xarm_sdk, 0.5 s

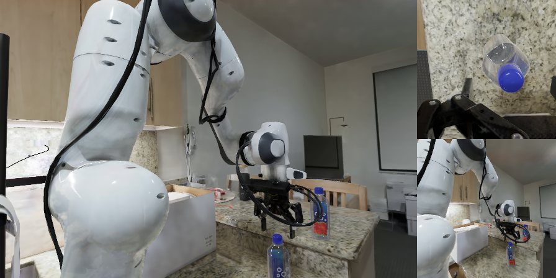R 511 -14 182, -2 0 -100, -2 100 0, 88. Camera -119 -338 465, 72 69 3, 69 -72 -4
arm.set_servo_cartesian([511.3, -14.1, 182.0, -180.0, -1.4, -179.1])
arm.set_gripper_position(850)

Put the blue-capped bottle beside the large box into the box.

arm.set_servo_cartesian([510.8, -12.5, 168.1, -179.9, -0.3, -179.2])
